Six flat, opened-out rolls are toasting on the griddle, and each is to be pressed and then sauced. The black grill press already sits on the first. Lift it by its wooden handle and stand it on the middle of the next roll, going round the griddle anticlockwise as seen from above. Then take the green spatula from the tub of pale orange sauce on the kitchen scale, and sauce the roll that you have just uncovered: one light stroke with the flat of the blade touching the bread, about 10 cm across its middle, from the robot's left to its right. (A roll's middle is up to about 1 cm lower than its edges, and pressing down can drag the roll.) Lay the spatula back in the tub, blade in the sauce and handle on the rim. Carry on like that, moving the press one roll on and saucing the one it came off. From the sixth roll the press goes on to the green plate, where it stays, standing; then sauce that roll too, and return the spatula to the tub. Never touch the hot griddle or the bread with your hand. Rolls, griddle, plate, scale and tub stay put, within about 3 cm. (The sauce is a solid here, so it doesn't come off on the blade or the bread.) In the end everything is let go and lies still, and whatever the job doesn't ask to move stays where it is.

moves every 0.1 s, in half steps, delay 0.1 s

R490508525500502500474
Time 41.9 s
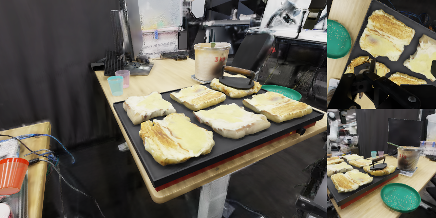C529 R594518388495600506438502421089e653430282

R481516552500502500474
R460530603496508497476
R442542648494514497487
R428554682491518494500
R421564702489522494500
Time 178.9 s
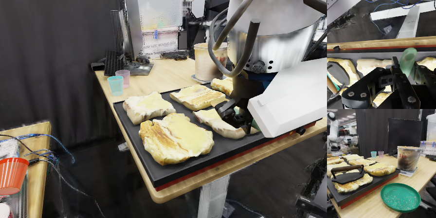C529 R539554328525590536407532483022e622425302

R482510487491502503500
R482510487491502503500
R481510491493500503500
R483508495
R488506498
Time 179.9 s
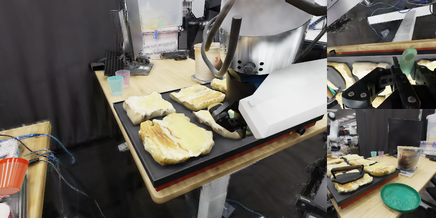C529 R537555326524592532407531482022e619425302

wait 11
R506530501498502500500
R510560504496502499500
R513572504494504499500
R515576507492504497500
R523554510490506496500
R526534513489506496500
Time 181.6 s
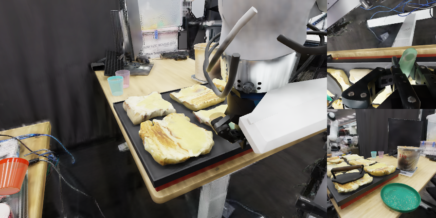C529 R539564327525592529407531482022e616425303

R537518519484506497500
R549512523482506497500
R559508524482506497500
R565504525482506499500
R567502522484504499500
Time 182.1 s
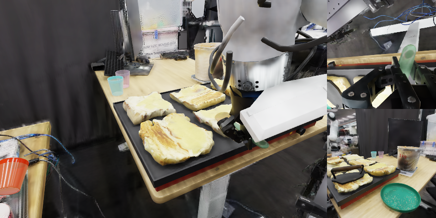C529 R546566331529594519407532483022e617425305

R567502522486504500500
R568502520488504500500
R566502519488504500500
R560502516490502500500
R556502516491502503500
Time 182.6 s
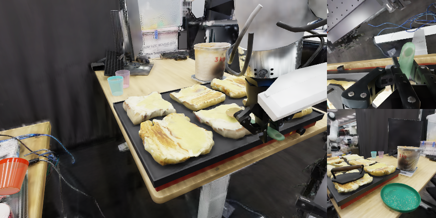C529 R556566336531594511407532483022e623425305

R549502510493502503500
R541502507494502501500
R529472507
R521444510
R514418551498502502479
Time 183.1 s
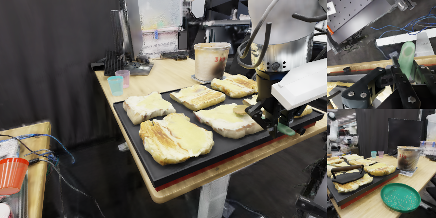C529 R561564339530595509407531482022e630424305

R507400590500504502479
R501396634499508506479
R499402660501512506490
R499414674501514506490
R497424680503516505490
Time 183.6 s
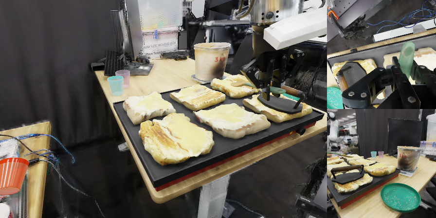C529 R560548357524597506404524487021e637424304

R495432684504516503490
R493440685502516500490
R488450687500516500490
R484456686498516500490
R480460685498516502490
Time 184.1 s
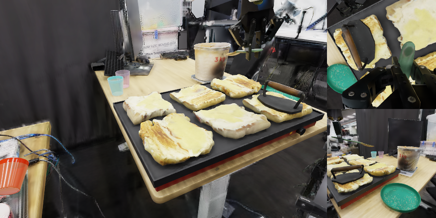C529 R559532393514599506401514499021e630425310

R478462689498516502490
R477466691498518502490
R475470693496518501490
R475478695496516501490
R472482698496516501490
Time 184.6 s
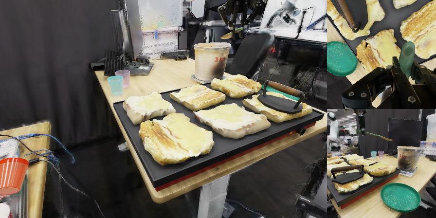C529 R557524427506600505401506510021e614429324

R472492700498516502490
R471500702498516502490
R470522700498516502490
R468542697497514504490
R468584653492508501490
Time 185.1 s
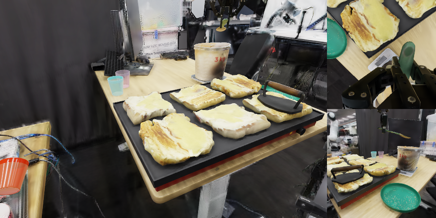C529 R556522461499600505403498522021e600444345

R469616612488502498490
R471622564482500497490
R472610532478498498490
R475582516484498499490
R480558511490498498490
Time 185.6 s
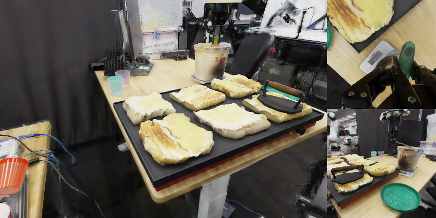C529 R554542474497600495403498525021e595464363

R483530505
R484512499
R485504495
R487504494
R489506494
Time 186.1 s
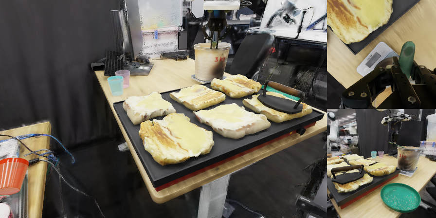C529 R553545476497600494403498524021e595469366

R489508494
R490508496
R492506499
R496504499
hold
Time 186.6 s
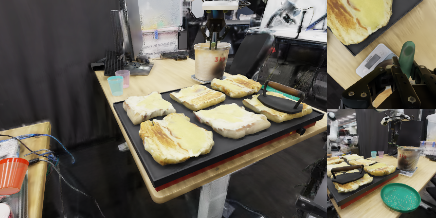C529 R552546475498600493403500523021e594471367

hold
hold
hold
hold
R502498500502500500540
R502498500502500500540
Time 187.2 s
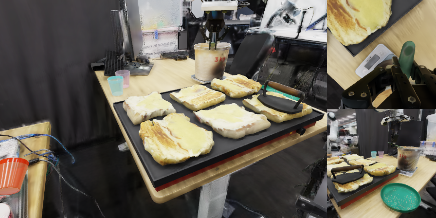C529 R551546475498600492403500523021e594471367

R502498500502500500540
R502498500502500500532
R502474498502500500522
R502448498502500500513
R516412468502496500500
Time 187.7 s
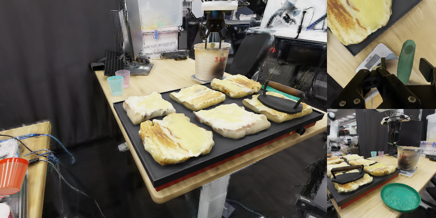C529 R552545476498600493403500523062e594468365

R531384436500492500500
R555394392500482498500
R555426392497482495500
R568454362498476498500
R578486343500470498500
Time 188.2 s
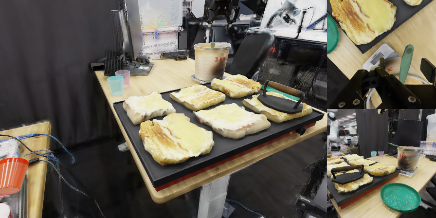C529 R556528468498600495402499520063e597456357

R590508321502464498500
R597526300502462498500
R602548282500460500500
R608578271496460499500
R609598265496460499500
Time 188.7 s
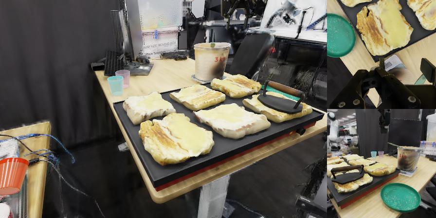C529 R570525444499600499400499501063e611434334

R604606274498458500500
R593594291504456501500
R579574313508458503500
R568564331509460506500
R552548365509470506500
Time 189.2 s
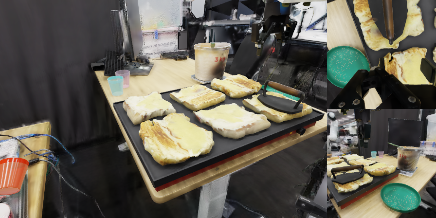C529 R587542413502600496401501484063e628425316

R542536398509478506500
R527518438508484503500
R516508466508488501500
R509502485508488499500
R507500495508490499500
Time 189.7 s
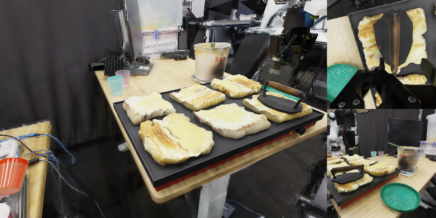C529 R592547398499600497403499477063e639425305

R507502497506490499500
R507502497506490499500
R507502497504492499500
R505500497504494499500
hold
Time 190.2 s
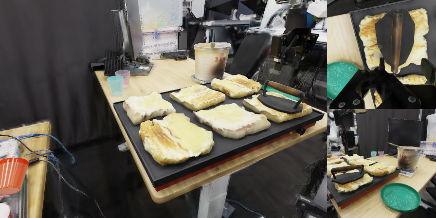C529 R593548397500600499404500473063e640425304

hold
hold
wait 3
R502520500498502500500
R504540501
R506570501498504500500
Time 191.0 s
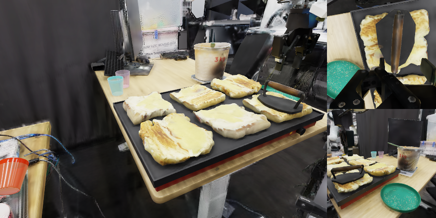C529 R593548397500600501404500472063e640425304

R506594501
R506596503
R501588504496504499500
R497572506496506499500
R495562507
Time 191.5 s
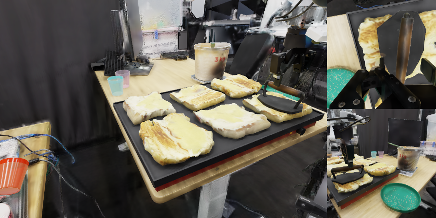C529 R595562396501600501404501473063e634425310

R493542507498504502460
R491526507498502502460
R491514505497502504460
R491506505497504504460
R491504505497504504461
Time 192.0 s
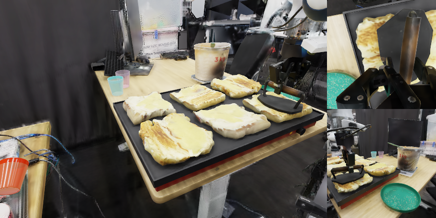C529 R595567396501600501404501473030e630425314

R491504503497504504471
R497502504496504501479
R497502504496504501479
R497480506496502501479
R499460506
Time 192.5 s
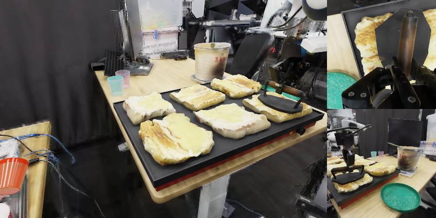C529 R594566397500600501404501473022e631425314

R518438538498508502490
R537416569500514500490
R558408609502522500490
R572408634504528501490
R580422648504532499490
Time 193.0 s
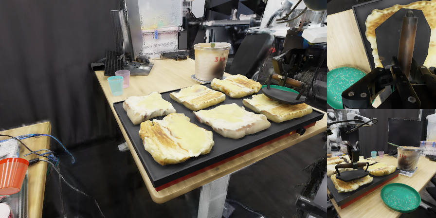C529 R601559407500600502402501482022e631425315

R579440652504532499490
R575466653503534496490
R571484656501534496490
R567512656501534496490
R565532655501532496490
